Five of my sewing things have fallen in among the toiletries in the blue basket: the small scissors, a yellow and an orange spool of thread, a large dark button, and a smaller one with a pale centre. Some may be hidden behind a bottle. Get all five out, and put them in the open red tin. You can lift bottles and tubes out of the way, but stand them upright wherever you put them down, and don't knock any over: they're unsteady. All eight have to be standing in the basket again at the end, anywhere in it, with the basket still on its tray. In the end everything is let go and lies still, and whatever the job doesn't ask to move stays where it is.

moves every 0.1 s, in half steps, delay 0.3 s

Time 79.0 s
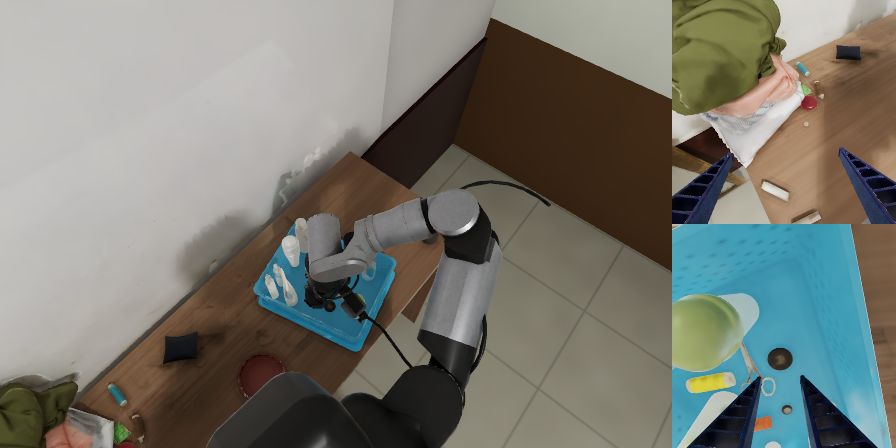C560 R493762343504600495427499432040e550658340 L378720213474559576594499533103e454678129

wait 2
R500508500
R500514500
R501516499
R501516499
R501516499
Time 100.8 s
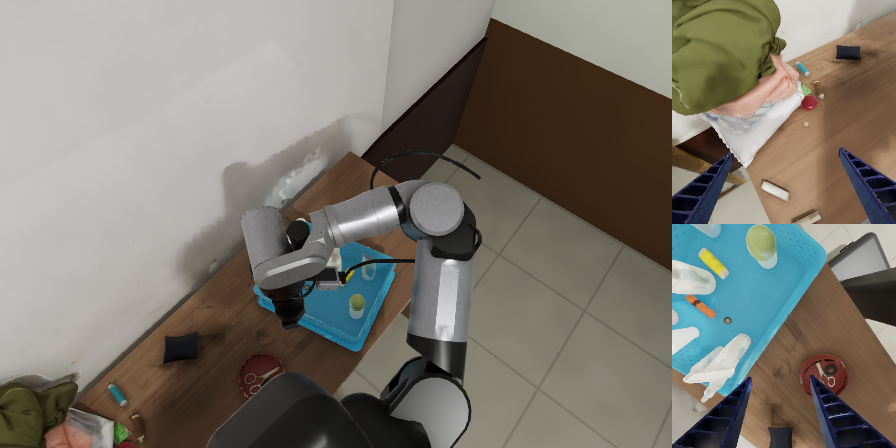C560 R476727328510599501516500401059e535648339 L378720213474559576594499533103e454678129

hold
R501502523500512503500e513504501
R512510580498546509500e544512502
R539520649499584513500e576520498
R581530689502604513500e593524491
R607530678503598508500e585518485
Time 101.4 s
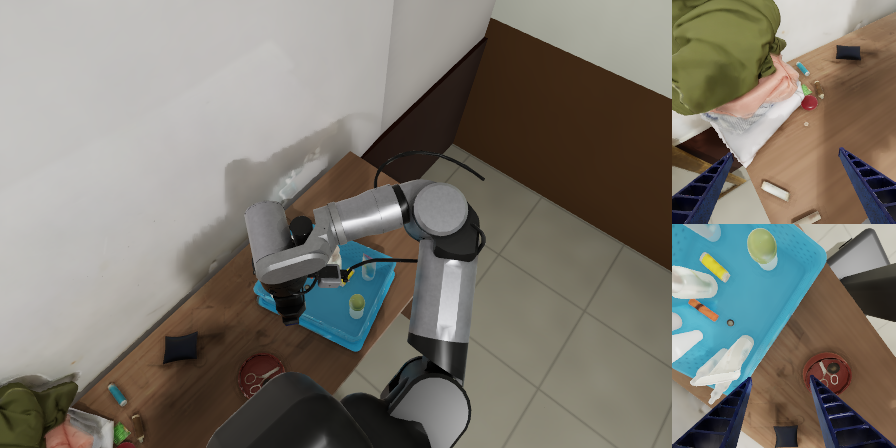C560 R476727332508600500508499400059e538649339 L378720213474559576594499533103e454678129

R593522622504568504500e557510487
R543510551501528501500e524504494
R508502509
hold
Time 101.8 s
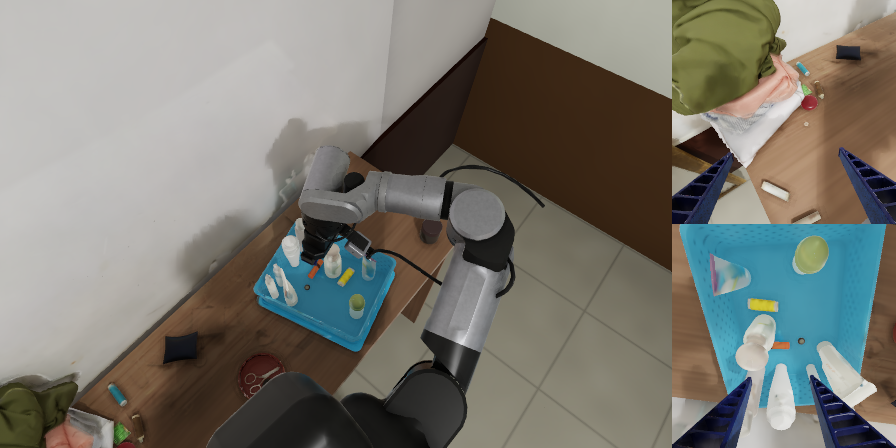C560 R492732364500600499446499416059e553652337 L378720213474559576594499533103e454678129

hold
hold
R500512500
R500522500
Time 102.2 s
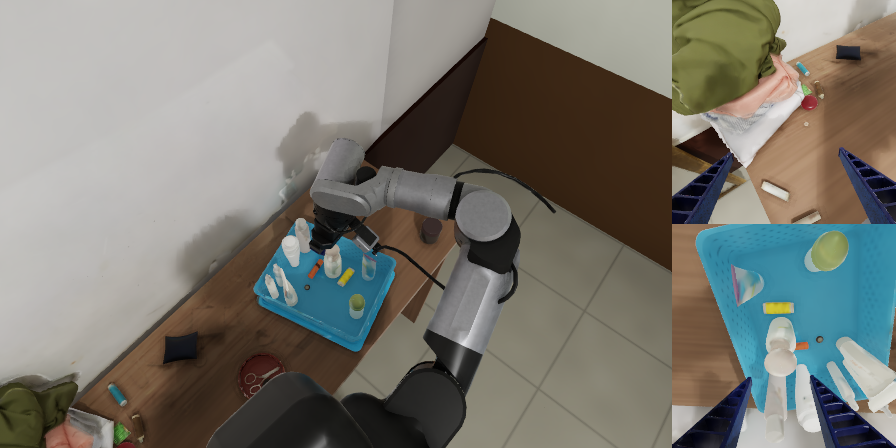C560 R496732368499600499441499420059e556653337 L378720213474559576594499533103e454678129

R503526500
R501526499
R501528499
R501528499
R501526499
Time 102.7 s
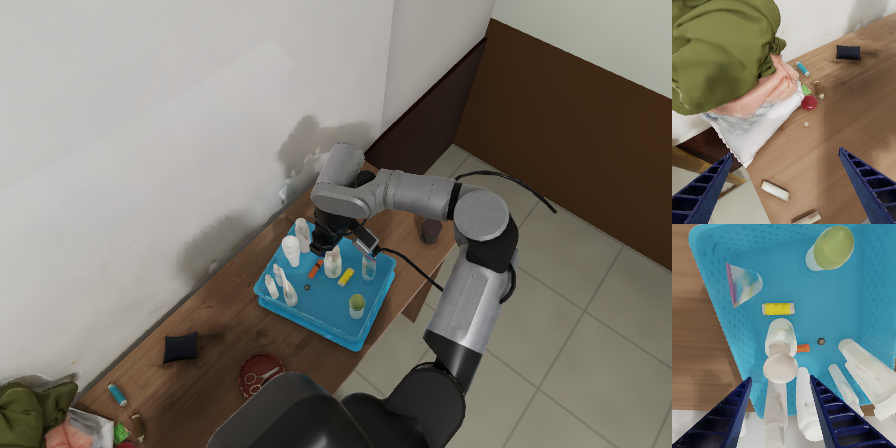C560 R495735368499600499440499420059e556653337 L378720213474559576594499533103e454678129

R501526499
R501528499
R501528499
R501528499
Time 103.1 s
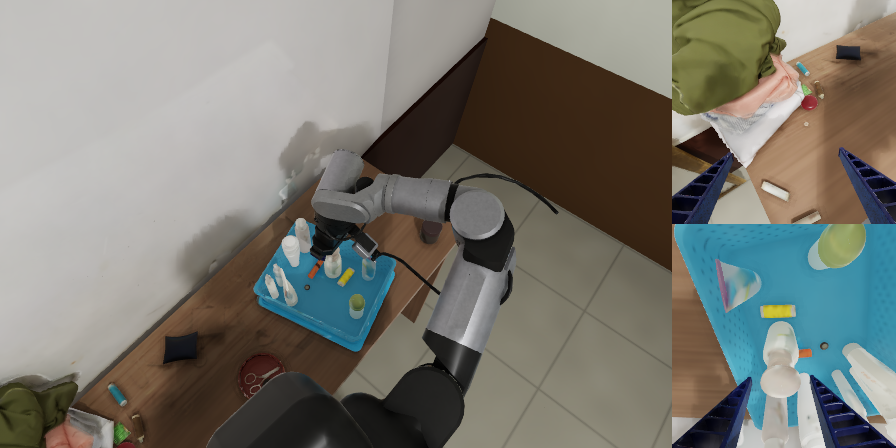C560 R495741368499600499440499420059e555654337 L378720213474559576594499533103e454678129

R501526499
R501526499
R501526499
R501528499
